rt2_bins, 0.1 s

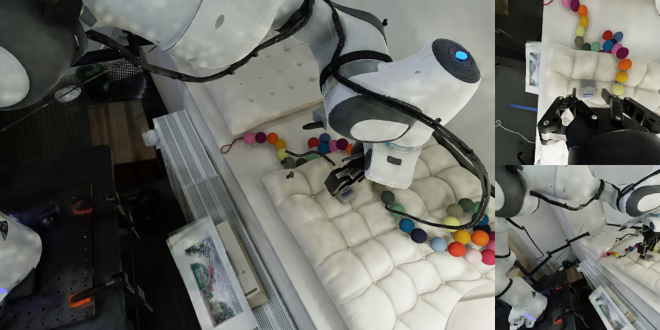R 685 -48 293, -10 16 -98, 96 28 -5, 65. Camera 394 -369 897, 15 56 -81, 97 -26 0

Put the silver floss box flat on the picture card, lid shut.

0 128 129 124 127 127 127 66
